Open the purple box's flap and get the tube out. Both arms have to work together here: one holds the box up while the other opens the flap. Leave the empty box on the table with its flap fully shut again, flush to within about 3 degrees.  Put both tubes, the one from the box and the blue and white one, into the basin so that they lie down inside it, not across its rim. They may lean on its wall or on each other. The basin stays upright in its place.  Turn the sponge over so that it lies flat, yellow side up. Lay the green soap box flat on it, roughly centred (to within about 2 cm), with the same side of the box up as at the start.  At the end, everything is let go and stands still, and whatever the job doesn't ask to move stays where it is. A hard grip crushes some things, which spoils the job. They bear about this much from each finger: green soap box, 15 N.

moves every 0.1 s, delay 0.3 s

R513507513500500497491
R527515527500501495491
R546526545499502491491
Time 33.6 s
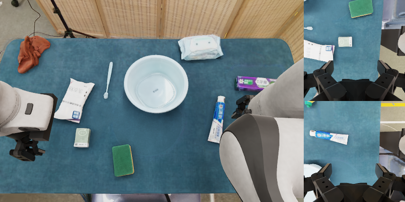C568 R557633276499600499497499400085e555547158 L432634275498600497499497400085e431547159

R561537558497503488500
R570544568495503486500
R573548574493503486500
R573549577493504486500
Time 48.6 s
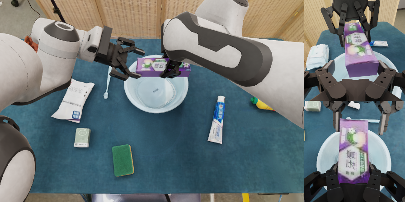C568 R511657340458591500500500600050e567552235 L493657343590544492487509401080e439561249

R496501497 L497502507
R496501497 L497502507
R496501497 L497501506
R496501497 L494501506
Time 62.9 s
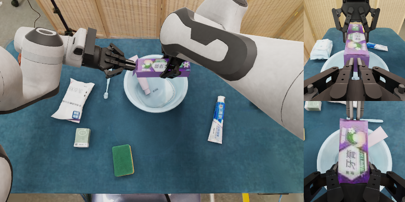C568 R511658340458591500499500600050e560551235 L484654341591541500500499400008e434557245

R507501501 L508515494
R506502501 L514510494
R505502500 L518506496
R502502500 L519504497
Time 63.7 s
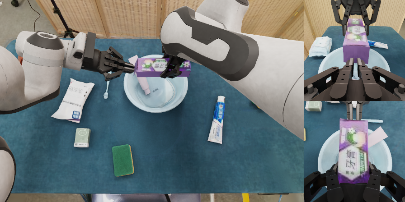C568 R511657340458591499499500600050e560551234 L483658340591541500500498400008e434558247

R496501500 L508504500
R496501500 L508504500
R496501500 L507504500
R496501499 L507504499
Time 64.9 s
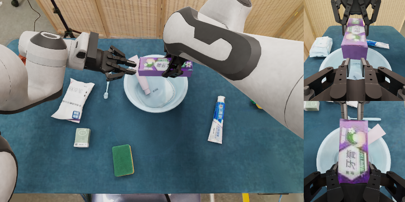C568 R515658341458591502504500600050e561551234 L484659341591542501501500400028e434558246

R604524518501523500490 L499495487525511534500
R599525519501522501490 L511493484525513536500
R594528519501521501490 L514494483524515536500
R590530521501521501490 L510495483523517536500
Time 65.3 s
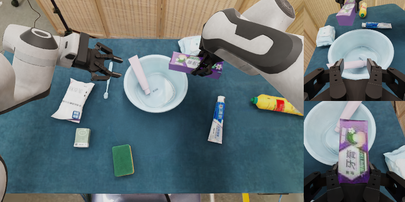C568 R544663346460591511526500596050e567552234 L472662343581559505494517402046e434555243

R578540522501518501490 L505498485522518536500
R566549522501515501490 L502499487520517537500
R543561518500510502490 L502498489517517537500
R526569516500506502490 L504496490516517537500
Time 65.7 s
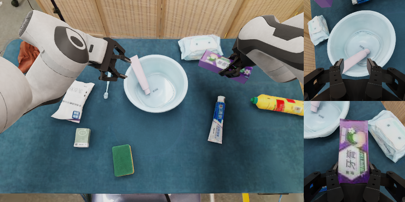C568 R569669349464591518545500589050e574554236 L478661341559580512474533409046e439549233

R513567513501503502490 L506495492514517536500
R508562512 L504494493513517536500
R507549511 L504495494510517536500
R506537510 L504496496509517537500
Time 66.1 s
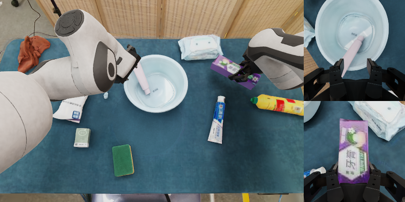C568 R585686351466591522557501583050e582563244 L482662338523595520439530426046e444547227

R506521510503499500490 L512508497506515535500
R506510510503498499490 L520519502505513533500
R507503509503498499490 L526533508504508523500
R506501508502498499490 L528543513503503515500
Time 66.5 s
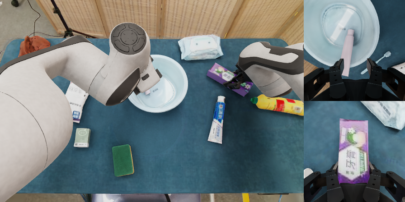C568 R585701352465591522558502582050e586571250 L486662336495596528420513442046e447547225

R506502507 L521542517503500509500
R507503506 L513535518503499506500
R506504505502498500522 L505519518504498504500
R506505503501499500522 L501505516504498502500
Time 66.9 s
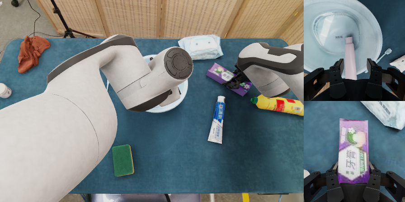C568 R585702353465591523558502582050e586572251 L496671332476592532412493453046e457551228

R505504501501500500522 L499496514504499501500
R504503500500500500516 L498492512504499501500
R502501500 L497493510504499501500
L496494509504499501500
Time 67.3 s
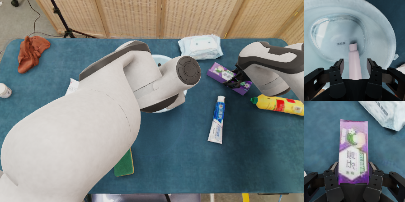C568 R586703354465591524557500583062e587573251 L499679334473591531412490453046e463556233

R499498499 L495495507503499501500
R499498499 L496497505
R499498499 L497498503
R499498498
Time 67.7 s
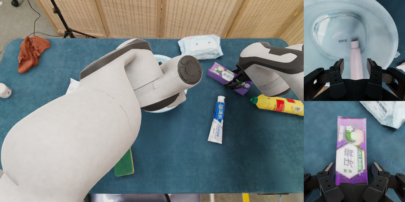C568 R587703354465591524557500582072e587574252 L499678335472590533412491453046e463557233

R499498498
R499498498
R499498498
R499498498
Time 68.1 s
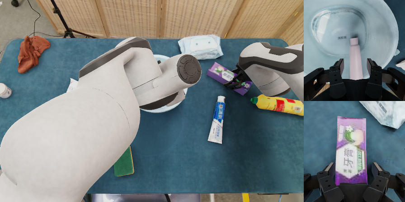C568 R587703354465591524557500582072e587574252 L498677337471589534413491452046e463557233

R499498498
R499498498
R499498498
R499498498
R499498498
R499499499
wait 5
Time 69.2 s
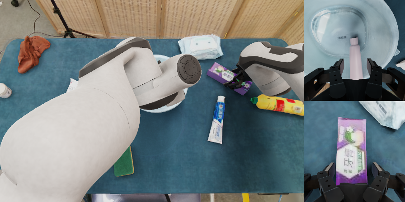C568 R587703354465591524556500583072e587574252 L498677337471589534413491452046e463557233

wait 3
R499481499 L497512504
R500462499 L494524509500499500500
R500436499500501500492 L491535514
R501415497500501500492 L488543518
R497413484495509499492 L488543520
R494419471490518497500 L489540521
R489446456484528495500 L492533521
R486470445480534494500 L494528520
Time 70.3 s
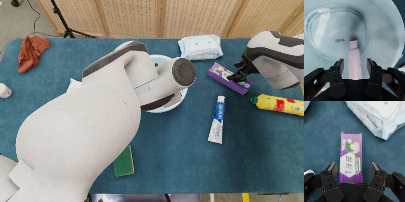C568 R586691356464590524556500583064e585568247 L497683337472590534413491452046e464559236

R485489441479538493500 L497518517
R485497441480540492500 L499511513
R486498442482541491500 L500505511
R487495444484542489500 L500502509
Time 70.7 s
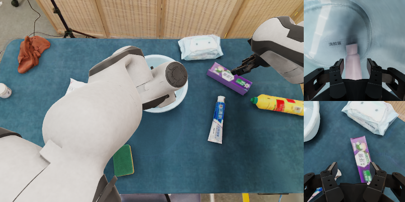C568 R583669348470593520574509566064e575554235 L493694341471590533413490452046e467565242

R487496445487542488500 L500501508
R487497444488543487500 L500502508
R486516445491537488500 L499503507501499500466
R486534446493532490500 L499503505501499500466
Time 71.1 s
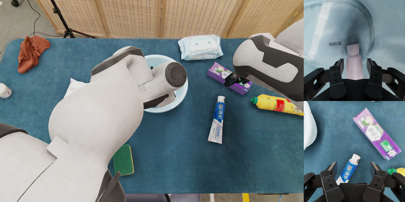C568 R576668329485599508597513522064e565547225 L493696342471590533413490452046e468567243

R490549457497520493500 L500503503500499500469
R494558468499511495500 L500502501500500500480
R498552480501504497500 L500502500500500500480
R500546491 L500502500500500500480
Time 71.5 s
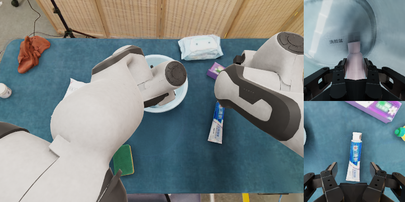C568 R570673313497600500599503483064e560543218 L493696344471589534413491451032e468567244

R502530501 L500502500
R503518507 L500502500
R503508511 L500502500
R503503512 L500502500
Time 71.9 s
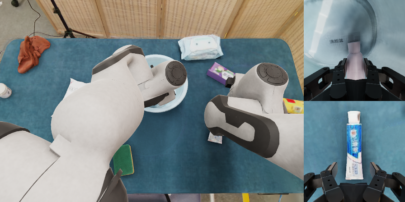C568 R569686303499600499597501477064e560544220 L493696344471589534413491451032e468567244

R503502512 L500502500
R503502511 L500502500
R502502510 L500502500
R501503508 L500502500
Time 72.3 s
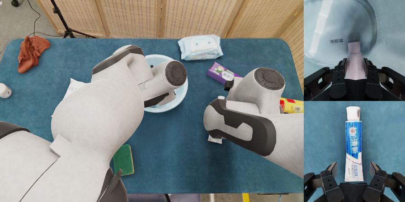C568 R569690302499600498597501476064e561545222 L493696344471589534413491451032e468567244

R500503507 L500502500
R500503505 L500502500
R500502502 L500502500
R501501501 L500502500
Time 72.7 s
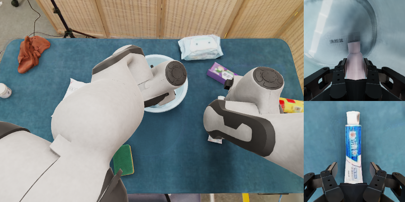C568 R569690304500600500597500477064e561545223 L493696344471589534413491451032e468567244

L500502500
L500502500
R500498499 L500502500
R500498499 L500502500
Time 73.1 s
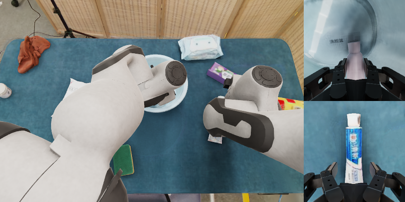C568 R569691305500600500597500477064e562546225 L493696344471589534413491451032e468567244

R500498498 L500502500
R500498498 L500502500
R500498498 L500502500
R500498498 L500502500
R500498498 L500502500
R500498498 L500502500
R500498498 L500502500
R500498498 L500502500
R500498498 L500502500
R500498498 L500502500
R500499498 L500502500
R500499498 L500502500
R500500497 L500502500
R500500497 L500502500
R500501497 L500502500
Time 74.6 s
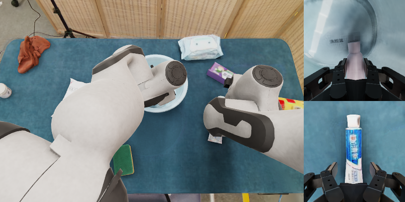C568 R569691306500600500597500477064e562546225 L493696344471589534413491451032e468567244

R500500498 L500502500
L500502500
L500502500
hold
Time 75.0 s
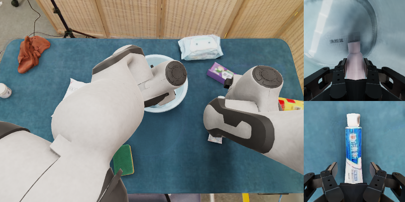C568 R569691305500600500597500477064e562546224 L493696344471589534413491451032e468567244

hold
L500502500
R499510498 L508497494499494497490
R498519496 L517491488498489494490
R498527497 L528492481495486490490
R498535499 L537494475491485488490
R499538502 L540496472487486486490
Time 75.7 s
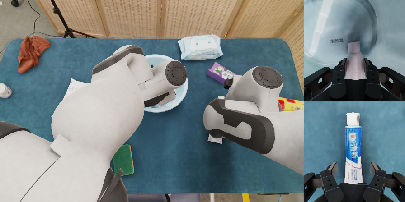C568 R569691305500600500597500477064e562546224 L493696344471590534414492449032e468567244

R500539505 L540498471484486485490
R501531506 L530501476482489484490
R501522507 L521504482480492482490
R501514509 L513507488478495481490
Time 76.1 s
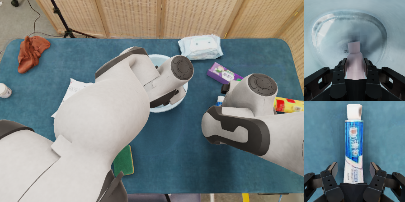C568 R568697302500600500598500478064e563547227 L503696340478594525422499437032e468568244

R501508511 L509509491478497480490
R501506510 L508508493480500481490
R500506508 L510507492482502483490
R499505504499501500460 L510507492487503488490
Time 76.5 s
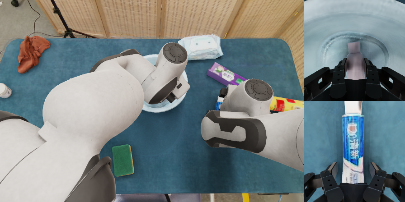C568 R569702302500600500597500478064e564550232 L509699336494600507430501428032e463569249

R499504501499500500460 L510507491491504492490
R500502499500500500460 L510507491494504495490
R500499499500500500462 L510508491495505496490
R501498499500500500470 L509507491496505497490
